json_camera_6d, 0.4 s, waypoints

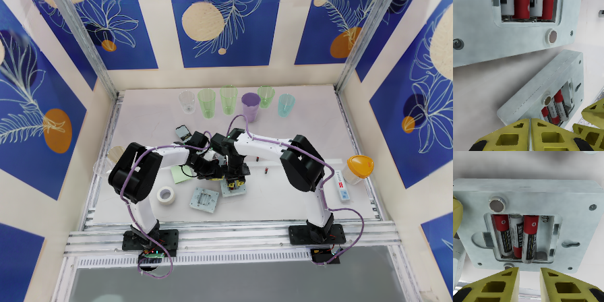R 34 132 991, 0 71 71, 98 -13 13, 14. L -22 109 1024, 67 48 56, 71 -22 -66, 0. Camera 971, -1 -52 -86
{"right": {"position": [0.034, 0.132, 0.991], "rotation": [-0.179, -0.694, 0.698, 0.984, -0.129, 0.125], "gripper": 0.014}, "left": {"position": [-0.022, 0.109, 1.024], "rotation": [0.191, -0.849, 0.493, 0.714, -0.225, -0.663], "gripper": 0.000}}

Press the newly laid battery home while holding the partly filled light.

{"right": {"position": [0.033, 0.133, 0.993], "rotation": [-0.180, -0.691, 0.700, 0.984, -0.130, 0.124], "gripper": 0.003}, "left": {"position": [-0.029, 0.118, 1.026], "rotation": [0.185, -0.832, 0.523, 0.744, -0.230, -0.628], "gripper": 0.000}}
